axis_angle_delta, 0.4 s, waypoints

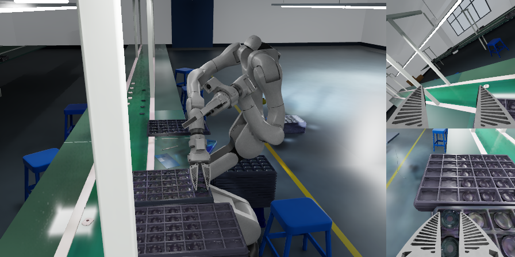R 318 410 92, 0 65 -76, 100 1 0, 41. L 370 561 463, 72 66 -20, 43 -66 -61, 119. Camera 496 1720 851, -10 -93 -34, -99 11 0

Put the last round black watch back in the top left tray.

right position: -0.1 0.0 -0.9; rotation: 0.55 0.60 0.59 0.2; gripper: 3.6
left position: 0.0 0.0 0.0
